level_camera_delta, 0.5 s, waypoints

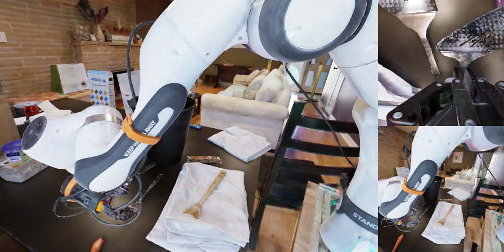R -184 422 497, 28 77 57, -89 -1 46, 11. Camera 487, 2 40 92, 100 -4 0

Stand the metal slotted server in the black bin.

R505487499501499497489
